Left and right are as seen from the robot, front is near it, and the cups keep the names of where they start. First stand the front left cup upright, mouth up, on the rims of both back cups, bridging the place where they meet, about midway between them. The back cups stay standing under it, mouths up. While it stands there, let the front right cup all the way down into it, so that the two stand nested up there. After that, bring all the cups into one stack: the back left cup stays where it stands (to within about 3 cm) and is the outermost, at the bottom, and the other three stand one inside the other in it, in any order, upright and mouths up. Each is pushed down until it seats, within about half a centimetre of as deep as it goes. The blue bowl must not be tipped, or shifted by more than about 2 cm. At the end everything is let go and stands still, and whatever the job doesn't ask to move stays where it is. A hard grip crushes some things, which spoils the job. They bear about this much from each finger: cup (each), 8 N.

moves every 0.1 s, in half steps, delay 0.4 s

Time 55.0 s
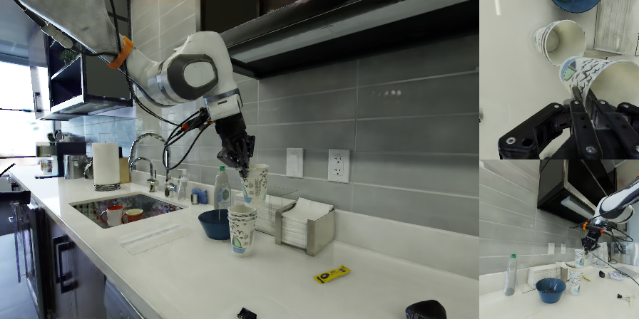C505 R505525407526592528564462567007e402442310

R488502517495502503500
R489502515493500502500
R489502515493500502500
R489502515493500502500
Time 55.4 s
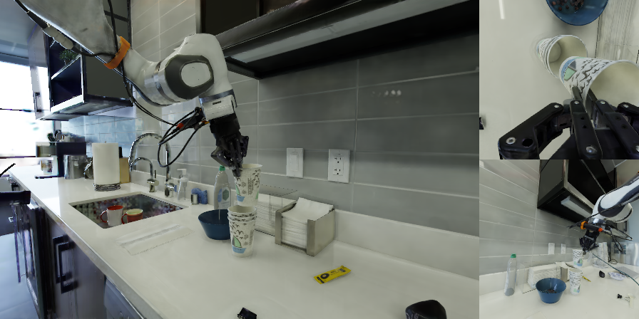C505 R501525411524593527563464568007e402442310

R492502512
R497502510
R501502504
R503502503
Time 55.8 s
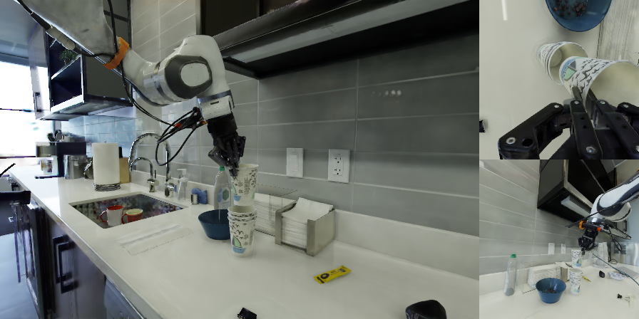C505 R498525413523594526563465570007e402442311

hold
hold
hold
hold
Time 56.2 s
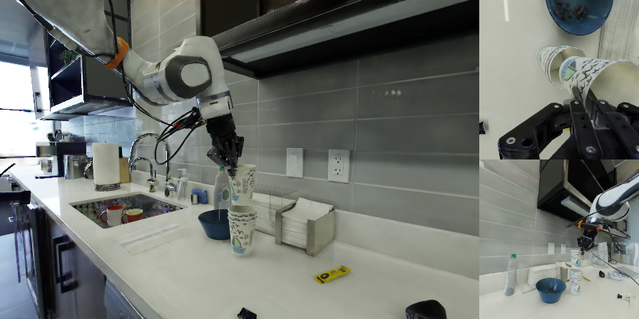C505 R498525414522594526563466570007e403442311

hold
R503500497
R503500497
R501500496
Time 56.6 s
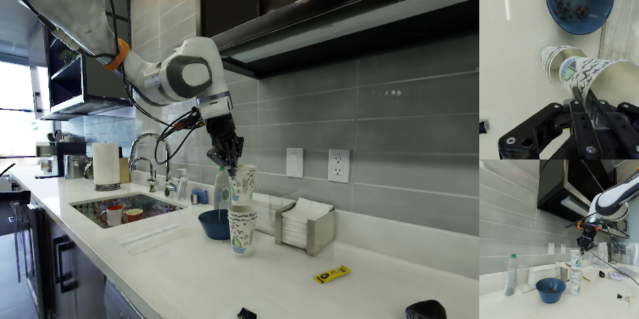C505 R498525415522594525563467570007e403442311

hold
hold
hold
R500510500
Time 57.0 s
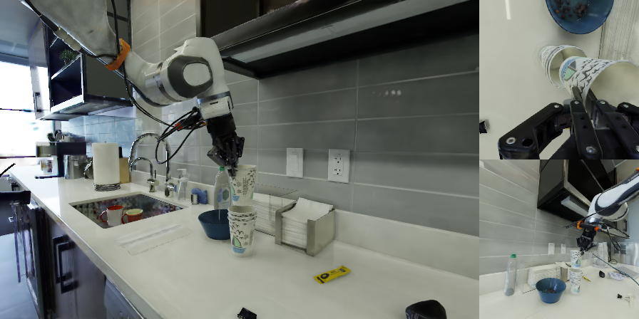C505 R498525415522594524564467570007e404442312

R502520501501498502500
R502546501
R504570501
R504586501
R504596501
R502590501
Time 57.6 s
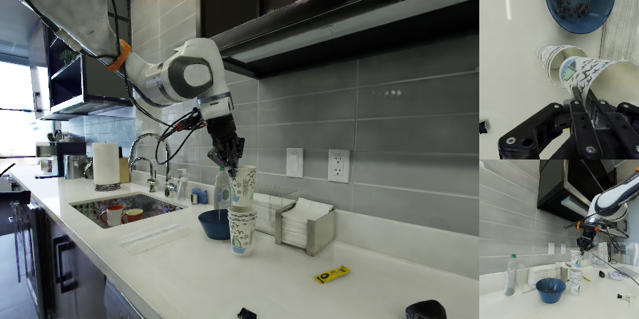C505 R498526415522595524564468570007e404442312

R500580500
R500564500
R501552498
R501542498
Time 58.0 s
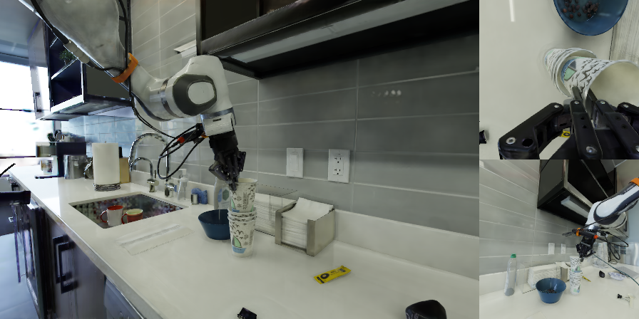C505 R498537415520595524564469570007e409443314

R501536498
R499526498
R499518498
R499510498503502497533
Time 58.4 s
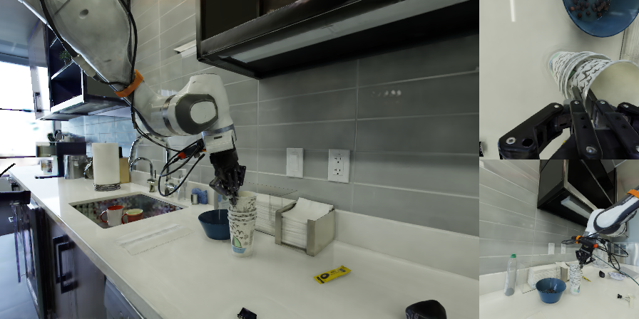C505 R498547415519595524564470571007e413444316

R499506498503502497533
R499506498503502497530
R499506496503500497521
R496492493501500498512
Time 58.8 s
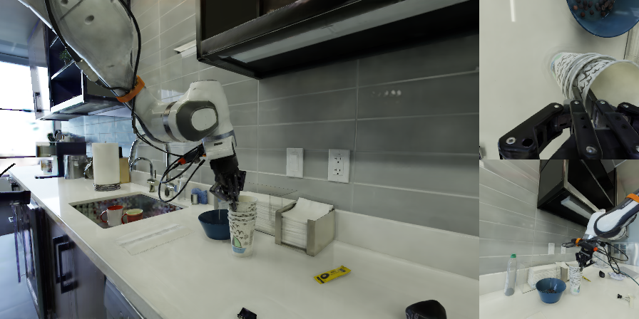C505 R499550415519595524564470571009e414444317

R494478492
R490444486
R485418481
R470404468499500502540
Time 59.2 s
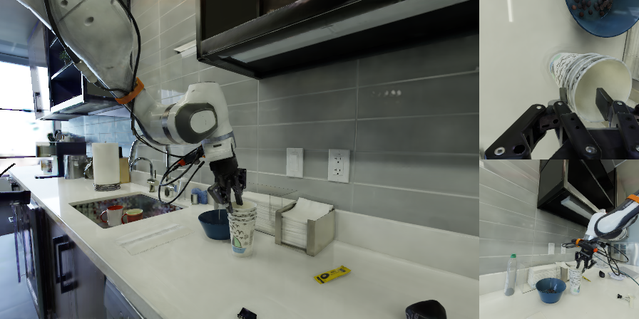C505 R499550415520595525564468570039e414444316

R458400458499500502540
R458416458501498504540
R458438460501496504531
R465464471501494504523
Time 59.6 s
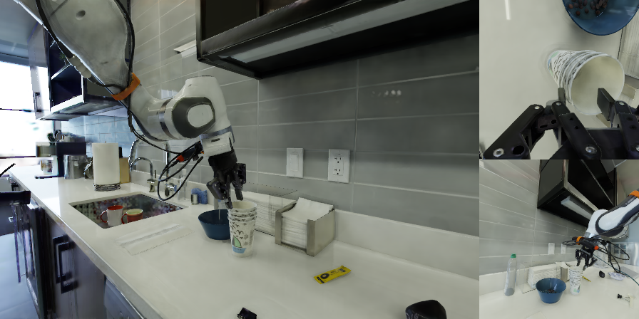C505 R498545414522594525564467569042e410443315

R472484481500494506514
R476494490500494506505
R480496496500494508500
R482496499502494507500
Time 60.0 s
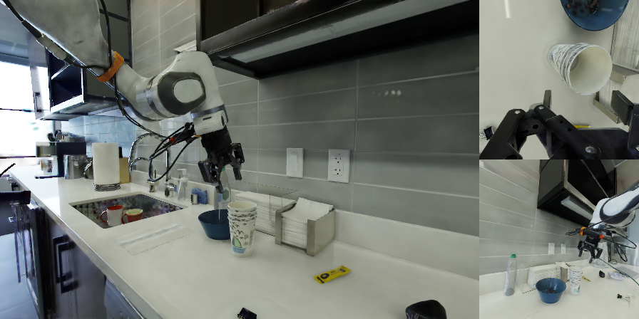C505 R495533410524594524564466568075e400442311

R482494499502494507500
R485492500500496506500
R490494499
R494494500
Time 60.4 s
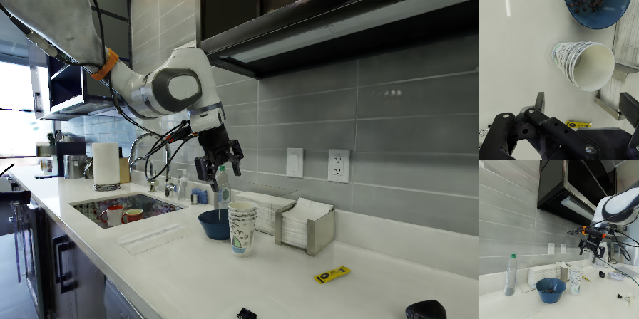C505 R494533408524594524564466569084e398442309

R499496502
hold
R503500503
R503500503
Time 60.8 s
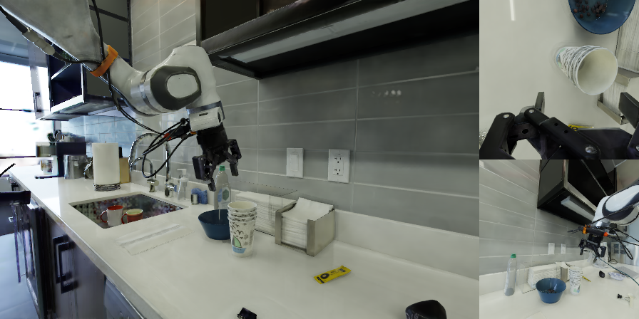C505 R492532408521595524564468570084e397442308

R503500503
R503500503
R503500503
R503500503
R503500503
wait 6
